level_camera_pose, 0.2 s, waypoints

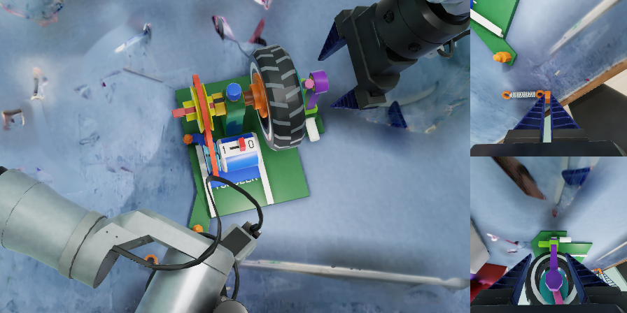R 162 761 330, -32 95 -1, 22 6 -97, 74. L -36 834 13, 4 100 3, 74 -1 -67, 12. Camera 858, 2 96 27, 100 -3 0
R541690333468595499522506403074 L491708253504600503574499433012

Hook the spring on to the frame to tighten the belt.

R541690333469595499523507403074 L491703253504600502574498433000
